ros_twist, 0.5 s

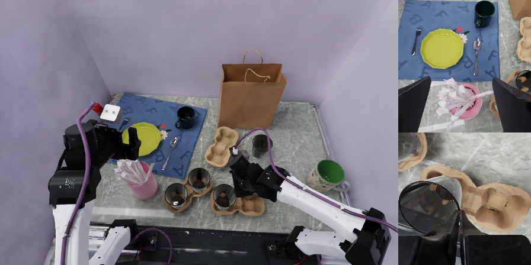R 172 -86 124, 37 24 -90, 27 -95 -15, 3. L 238 288 351, 89 -16 -44, -17 -99 1, 87. Camera -120 39 935, 56 3 -83, 5 -100 0

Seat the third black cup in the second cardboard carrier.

right_twist: {linear: {x: -0.003, y: -0.003, z: -0.019}, angular: {x: 0.00, y: 0.00, z: 0.00}}
right_gripper: {position: 0.001}
left_twist: {linear: {x: 0.000, y: 0.000, z: 0.000}, angular: {x: 0.00, y: 0.00, z: 0.00}}
left_gripper: {position: 0.087}
